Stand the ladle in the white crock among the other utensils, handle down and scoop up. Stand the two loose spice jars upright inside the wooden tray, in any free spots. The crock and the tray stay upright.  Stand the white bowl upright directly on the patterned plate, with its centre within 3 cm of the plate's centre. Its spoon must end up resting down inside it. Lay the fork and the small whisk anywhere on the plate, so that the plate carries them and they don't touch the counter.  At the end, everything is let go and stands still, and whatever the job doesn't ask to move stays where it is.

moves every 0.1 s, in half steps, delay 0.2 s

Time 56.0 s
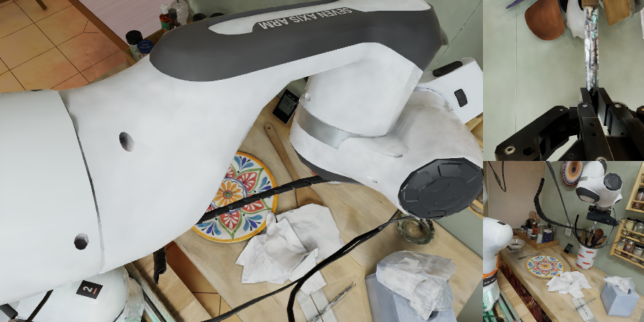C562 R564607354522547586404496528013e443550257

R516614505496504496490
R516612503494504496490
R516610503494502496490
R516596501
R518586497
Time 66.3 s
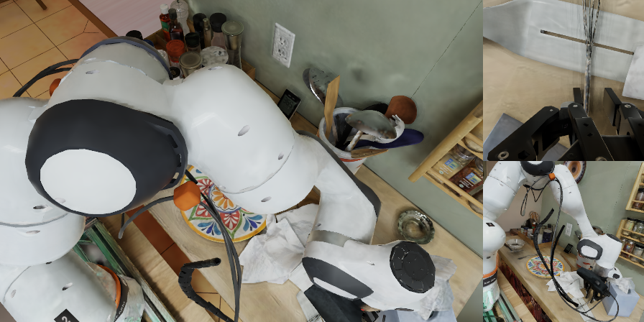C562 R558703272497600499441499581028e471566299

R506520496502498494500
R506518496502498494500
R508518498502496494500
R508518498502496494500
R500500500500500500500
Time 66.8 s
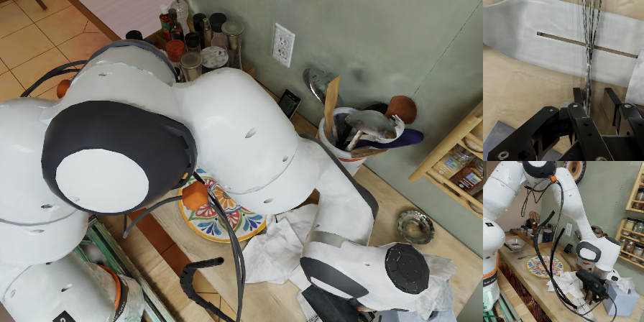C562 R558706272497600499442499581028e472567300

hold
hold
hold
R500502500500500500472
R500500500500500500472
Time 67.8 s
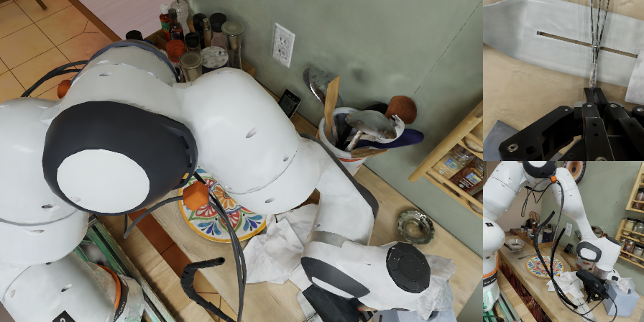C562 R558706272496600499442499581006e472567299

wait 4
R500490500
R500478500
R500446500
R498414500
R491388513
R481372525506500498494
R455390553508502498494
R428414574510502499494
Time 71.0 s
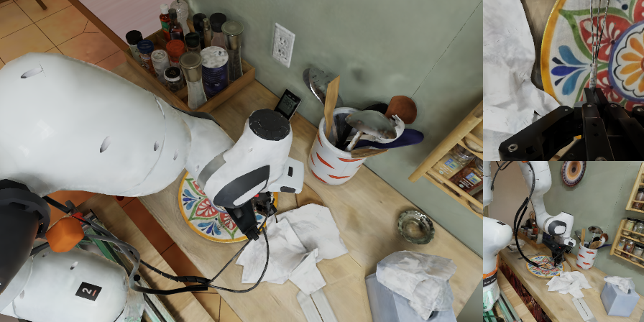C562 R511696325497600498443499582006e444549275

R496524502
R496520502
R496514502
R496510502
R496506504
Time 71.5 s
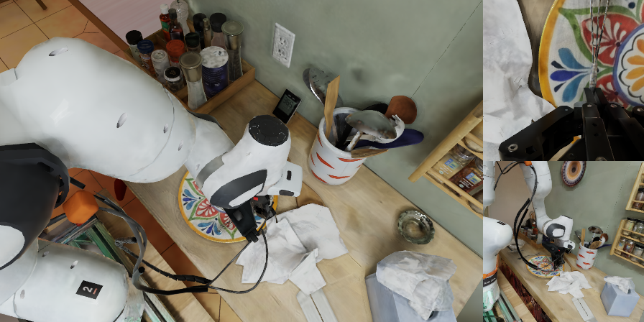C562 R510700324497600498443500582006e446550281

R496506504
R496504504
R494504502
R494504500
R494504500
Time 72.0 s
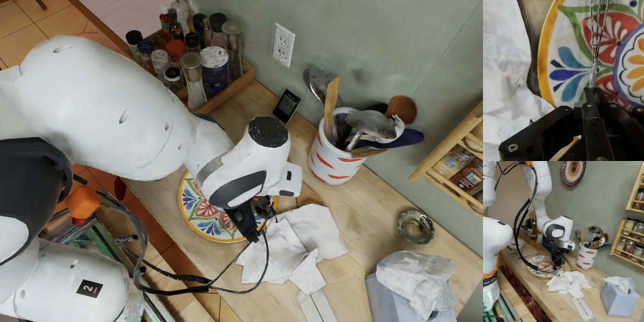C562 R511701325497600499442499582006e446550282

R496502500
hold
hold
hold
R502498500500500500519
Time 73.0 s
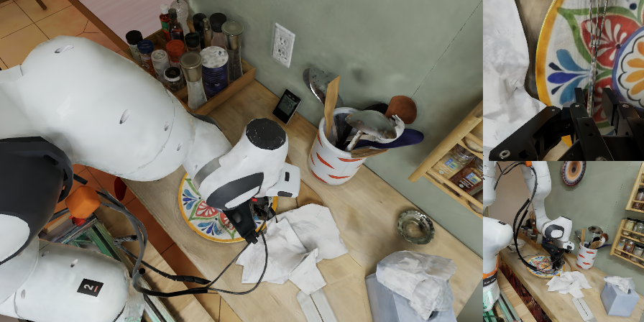C562 R510701325497600499442499581025e446550282

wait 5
R500486500
R500474500
R500442500
R496412500
R477400513502504502540
R458400528504502502540
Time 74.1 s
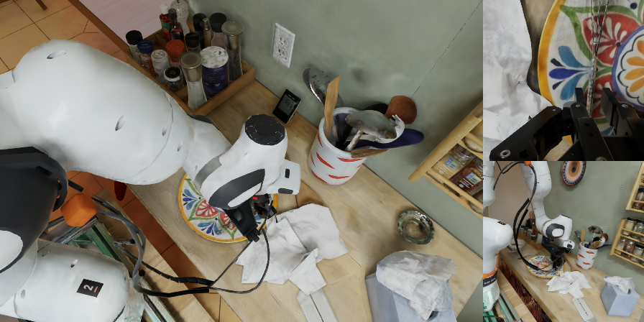C562 R510698325498600498440501580024e445550279

R419420553504498502538
R388444570502496500528
R361466584500494498520
R347480589498492498511
R343492591498492498500
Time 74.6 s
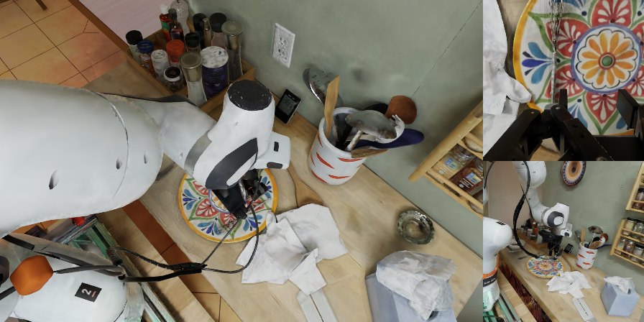C562 R498683336498600501437498578063e439548263

R345498591498494498500
R358504582498496498500
R372508577498496500500
R397512564
R417516555498500500500
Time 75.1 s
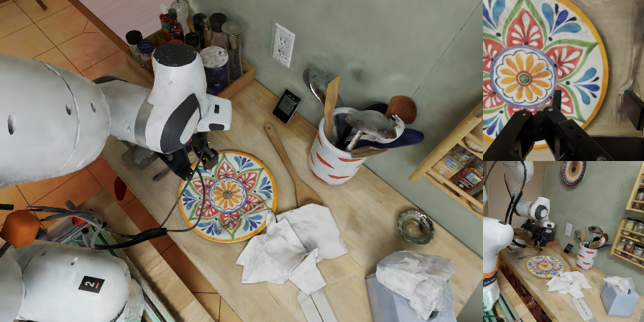C562 R471681354500600501431499572065e436548263

R444516543
R462514534
R479512523
R487510515
R493510510
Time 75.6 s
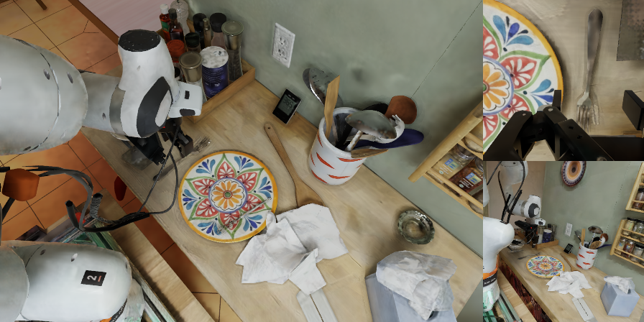C562 R460683361500600501429499570065e435548267

R493508510
R491508511
R491508511
R492508508
R494506506
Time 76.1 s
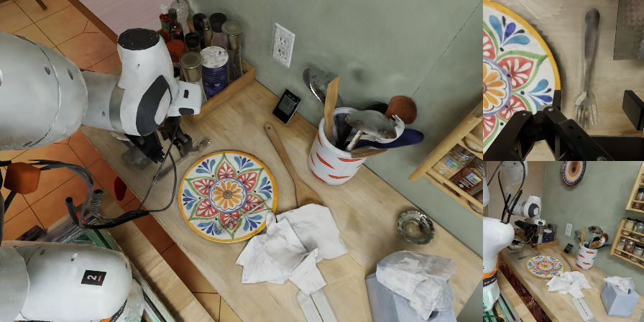C562 R459683361500600501430499571065e435548268

R498504504
hold
hold
hold
hold
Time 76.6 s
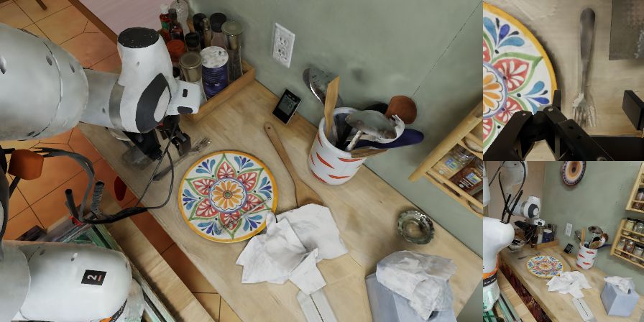C562 R459684362500600500431500572065e435548271

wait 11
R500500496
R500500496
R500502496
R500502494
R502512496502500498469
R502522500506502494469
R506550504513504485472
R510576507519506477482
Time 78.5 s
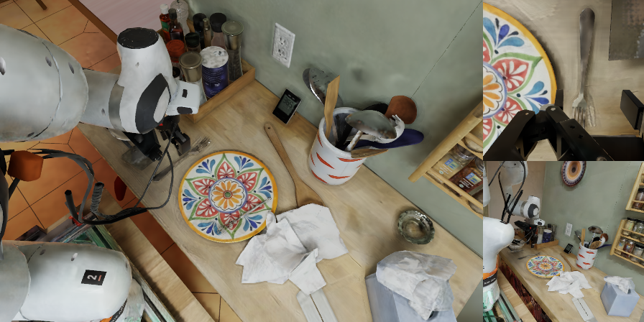C562 R458684362500600501431500572057e434548271

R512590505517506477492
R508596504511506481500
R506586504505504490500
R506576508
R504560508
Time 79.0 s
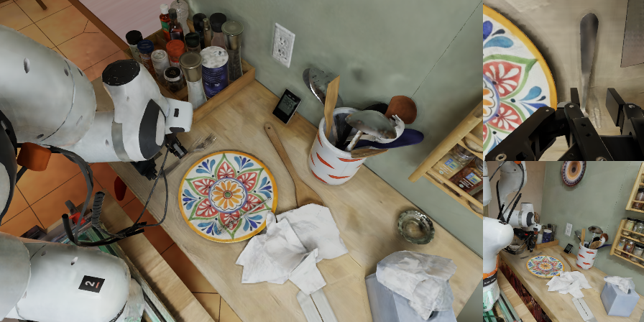C562 R459695363512599512433499575034e434548278

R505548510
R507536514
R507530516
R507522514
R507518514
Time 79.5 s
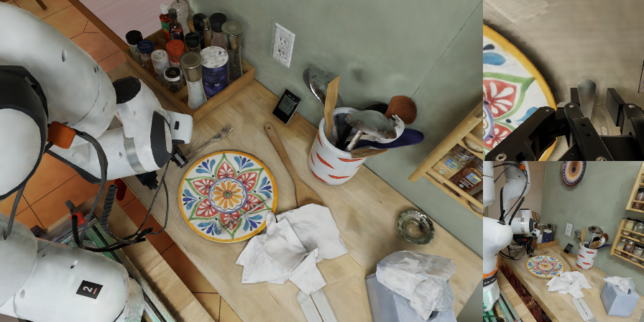C562 R459703362513598512434499575034e436550288

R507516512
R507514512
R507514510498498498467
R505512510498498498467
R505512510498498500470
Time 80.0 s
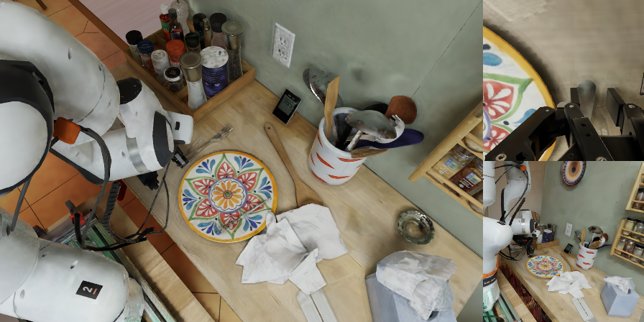C562 R459704363513598512434499575030e437550290

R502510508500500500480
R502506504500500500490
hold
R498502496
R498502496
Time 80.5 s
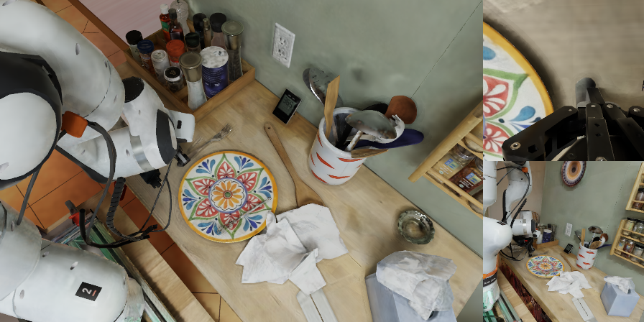C562 R460705364513598512434500575000e437551292

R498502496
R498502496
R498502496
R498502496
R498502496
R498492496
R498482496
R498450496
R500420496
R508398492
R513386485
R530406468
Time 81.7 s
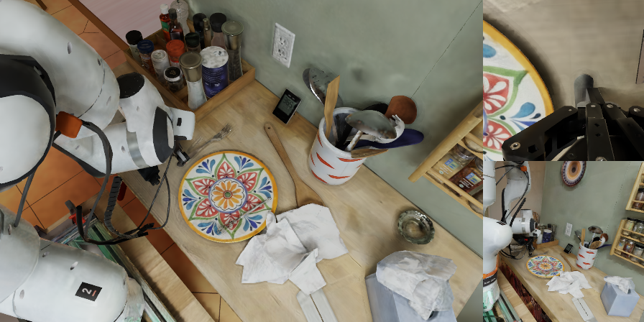C562 R461701365513599511435501576000e436550288

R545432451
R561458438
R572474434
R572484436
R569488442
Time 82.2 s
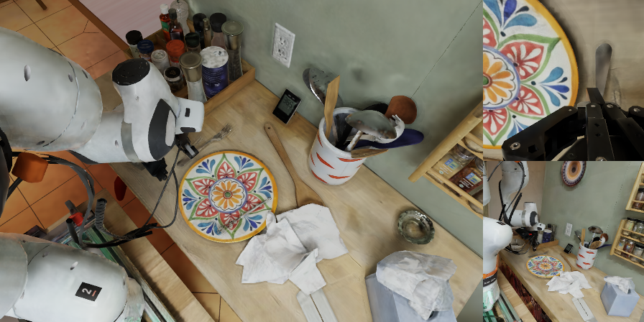C562 R471691359515598511435501576000e434548275

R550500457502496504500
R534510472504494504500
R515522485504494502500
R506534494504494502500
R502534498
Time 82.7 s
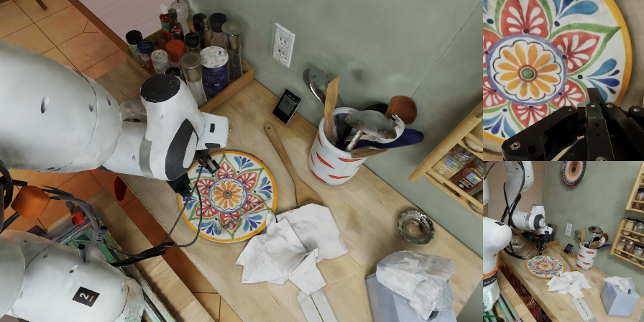C562 R481693351514598510435501576000e436548274

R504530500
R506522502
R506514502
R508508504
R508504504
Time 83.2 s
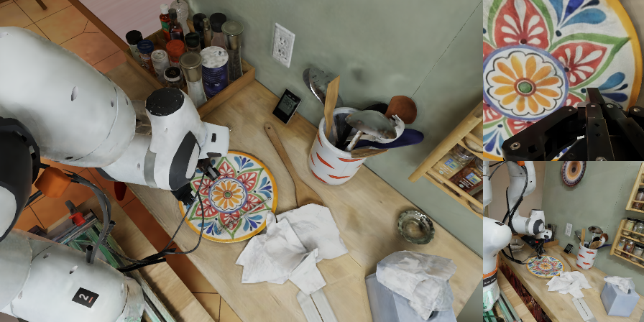C562 R480700350513599510435501576000e438549280

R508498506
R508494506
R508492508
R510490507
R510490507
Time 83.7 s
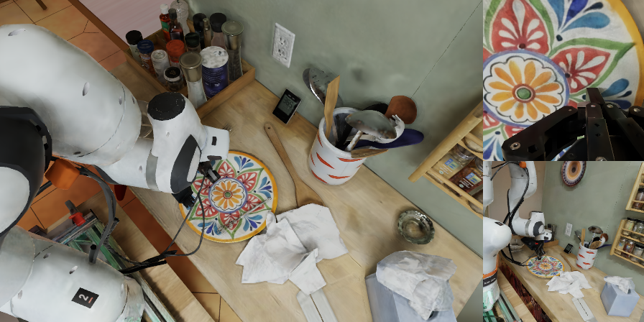C562 R480702350513599510435500576000e439549283

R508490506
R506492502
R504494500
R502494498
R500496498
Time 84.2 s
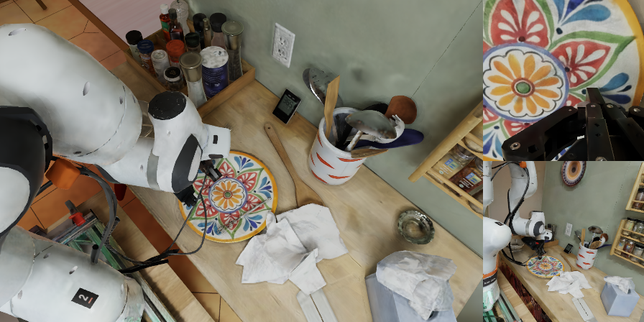C562 R481701351513598511434500575000e439549283

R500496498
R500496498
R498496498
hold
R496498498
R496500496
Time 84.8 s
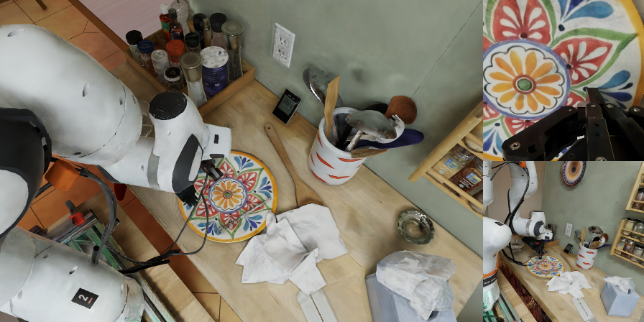C562 R482700351514598512433500575000e439549282

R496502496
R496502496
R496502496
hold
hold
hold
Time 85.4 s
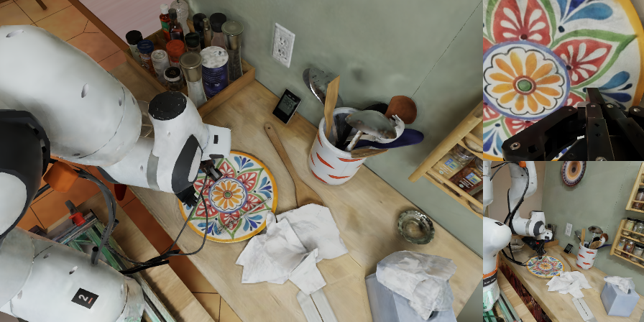C562 R482700351513598512433500575000e439549281

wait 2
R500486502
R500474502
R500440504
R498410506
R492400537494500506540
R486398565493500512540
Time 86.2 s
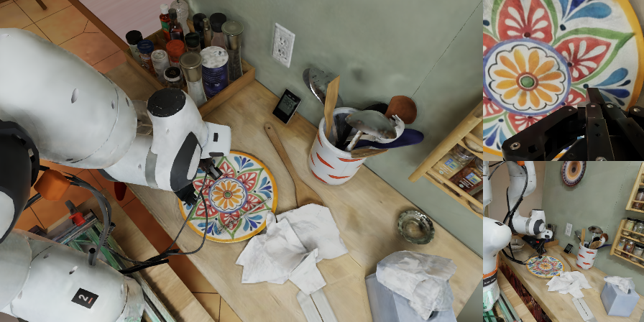C562 R482695351514598511434501575000e437548277

R478426601489500517540
R477456626485500521540
R483492625483498517540
R493518617483498513534
R501534592484500509525
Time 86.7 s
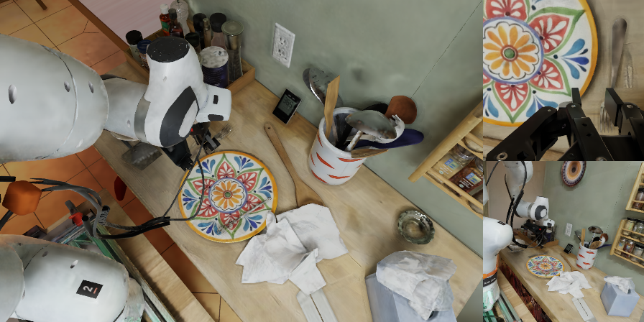C562 R477679364504600507434497575040e435548271

R504538570486500507516
R503530548490500505507
R502522532494500502500
R499514524
R495512518
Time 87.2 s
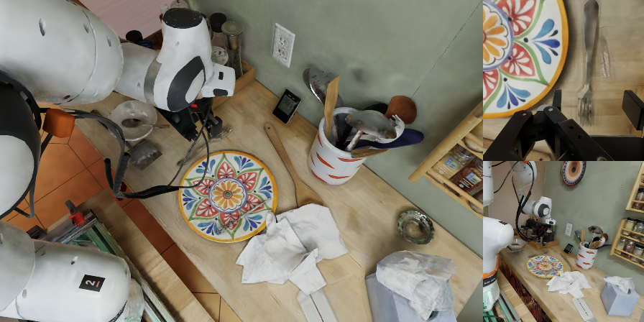C562 R478682375501600502433500575065e437549284

R495510518
R495510516
R495510516
R497510512
R498508506
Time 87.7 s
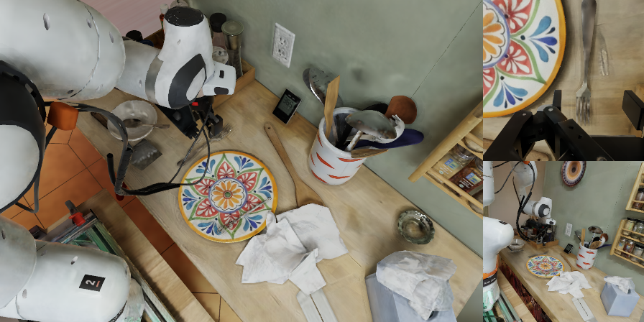C562 R477683376500600501434499575065e437549286

R500504502
hold
R502496498
R500496498
R500496496
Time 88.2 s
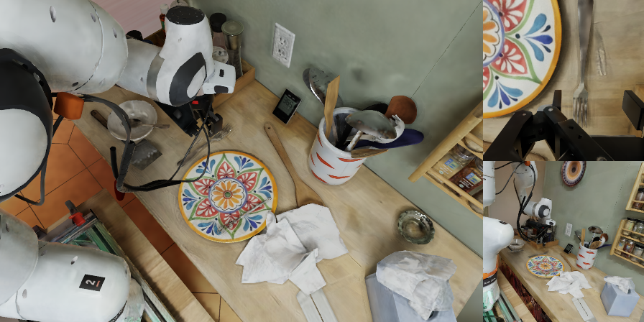C562 R477684377500600500433500575065e437550289

R500496496
R500496496
R500496496
R500496496
R500496496
R500496496
R500498496
hold
R500500496
R500502496
R500502496
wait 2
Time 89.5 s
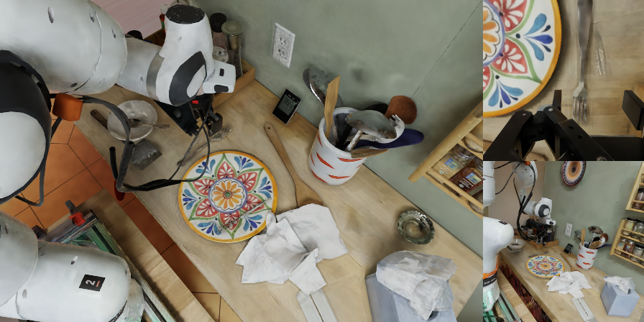C562 R477683377500600500434500575065e437550288

hold
hold
hold
R502512502500500500469
R502524502500500500469
R502554502500500500473
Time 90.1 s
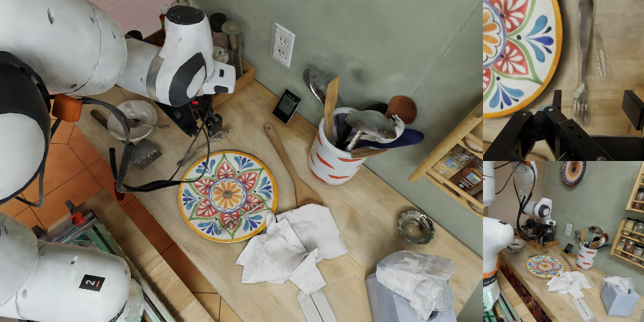C562 R477684377500600500433500575062e437550289

R502582506500500500482
R504598508500500498492
R507602510
R507592512
R505580514
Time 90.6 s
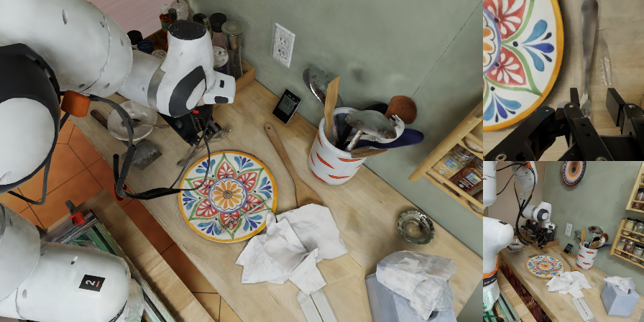C562 R476693375499600500433499575034e438552294

R505560514
R507546514
R507536516
R507530516
R505524518
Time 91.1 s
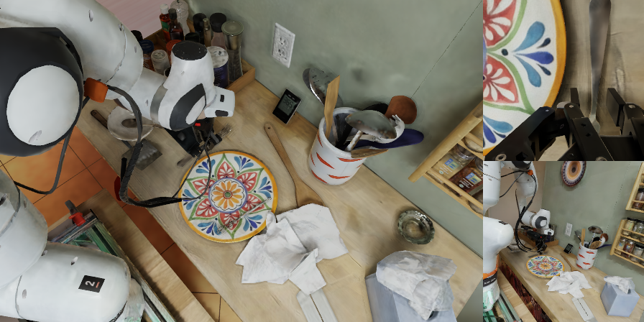C562 R476703375500600500433500575034e439555302

R505518518
R505516518
R505514518
R507514518502500500466
R505514514500500500466
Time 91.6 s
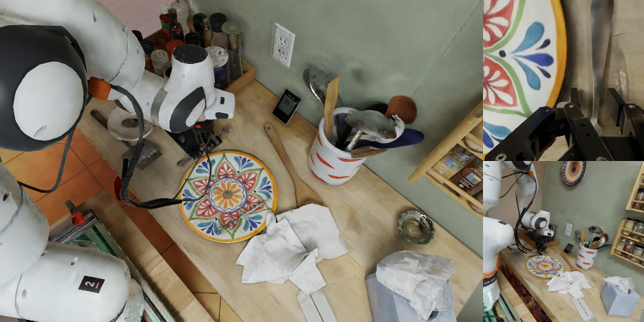C562 R476704375500600500433500575034e439556304

R505512510500500500470
R504506506500500498479
R502502502500500500489
R500500498500500500494
R500500498500500500494
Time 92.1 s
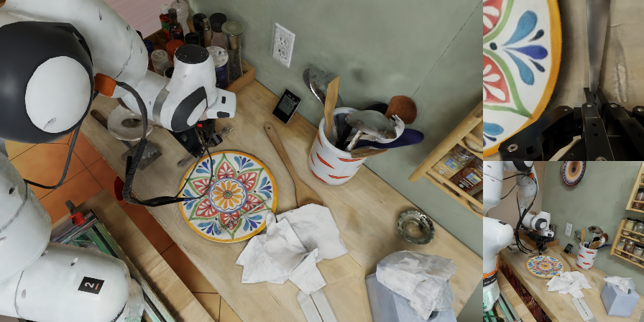C562 R477706377500600500433500575006e439556305

R500500498500500500494
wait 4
R498490498
R498478498
R498448498
R498418498
R499398488
R503388476
R509408443
R513434417
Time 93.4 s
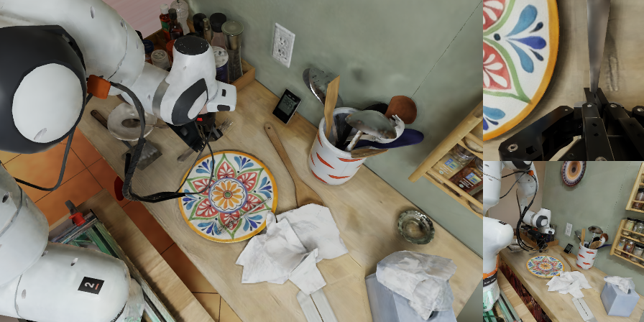C562 R478698378500600501432499573006e439554300

R514462393498506500494
R511478381
R509486383
R508488391
R503498416
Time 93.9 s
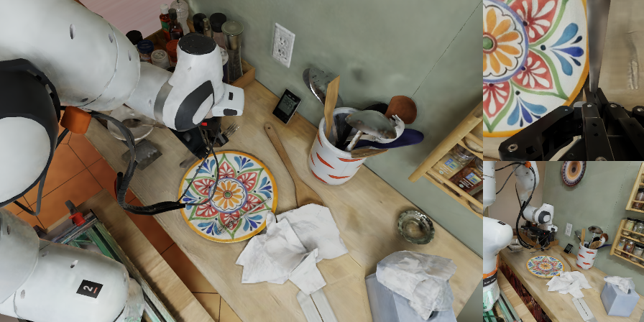C562 R482692366500600500434500575006e438550288

R500508438
R496522460
R495532476
R495530486
R498528492
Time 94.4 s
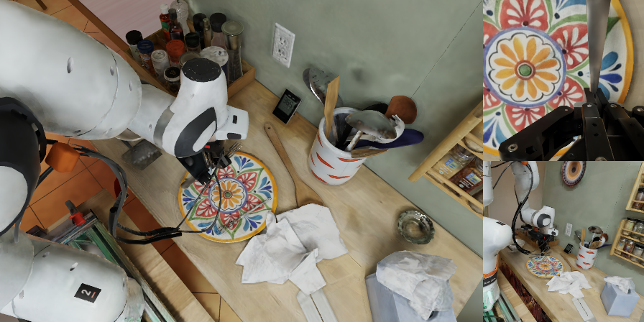C562 R484695353499600500434499575006e439549282

R498524496
R498520498
R496516498
R496512500
R494506500
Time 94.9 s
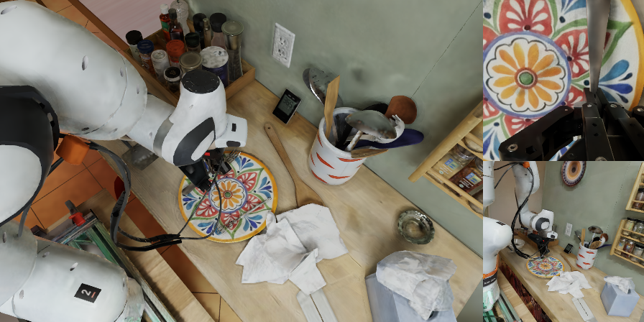C562 R484700352500600500434500575006e440550286

R494502502
R494498502
R492498502
R492496502
R492496502
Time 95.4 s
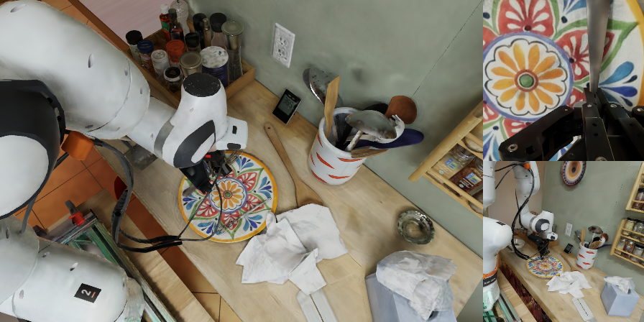C562 R484701352500600500434500575006e440550288

R494496502
R496496500
hold
hold
hold
hold
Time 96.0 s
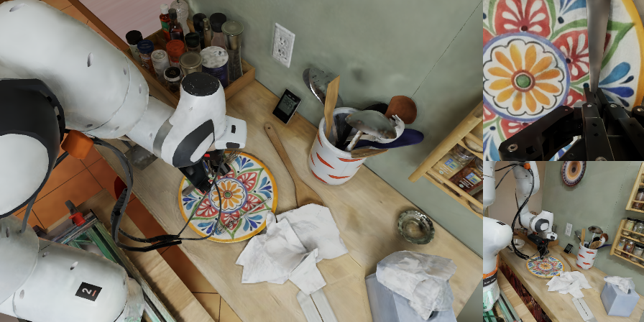C562 R484701353500600500434500575006e440550288

R498498498
R496498500
R498498500
hold
hold
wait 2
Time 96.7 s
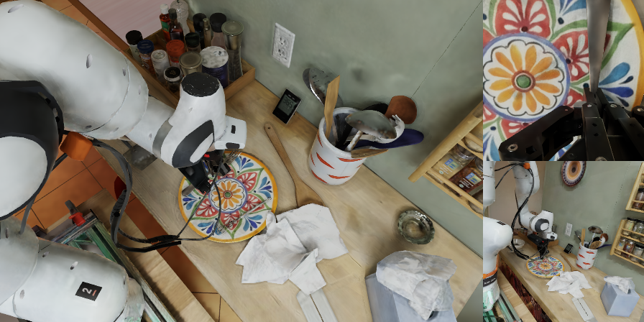C562 R483701353500600501434499575006e440550287

hold
R500500500498500500522
R500500500498500500522
R500500500498500500521
R500500500498500500511
hold
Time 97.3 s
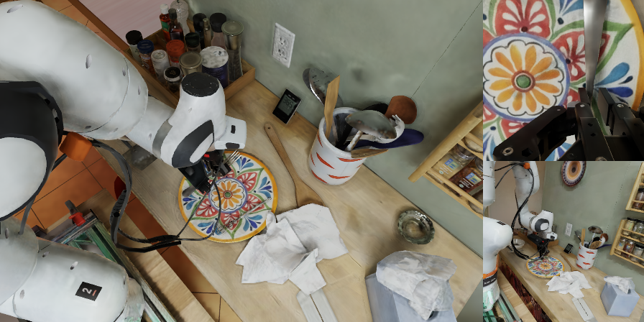C562 R483701353500600501434499575026e440550287

hold
hold
hold
hold
hold
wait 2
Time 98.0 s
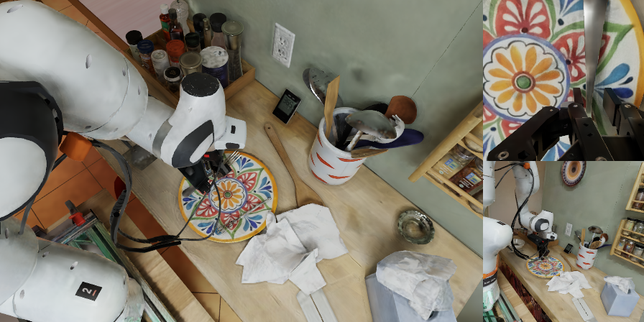C562 R483701352499600500434499575028e440550287

R502488502
R500478500
R500446500
R498416500
R483404513500506496500
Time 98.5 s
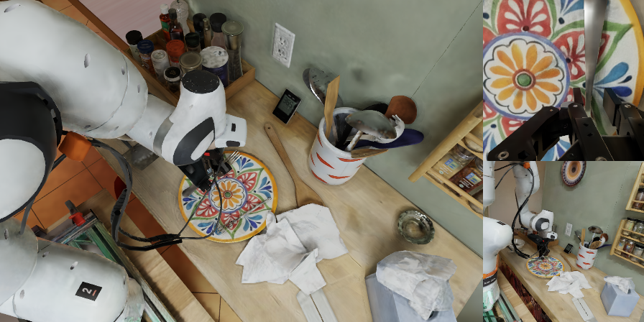C562 R483699353499600499433500574028e439549284

R465402526498508494500
R431420550489512489500
R406440571483514487500
R385458593479516483500
R376470605475518481500
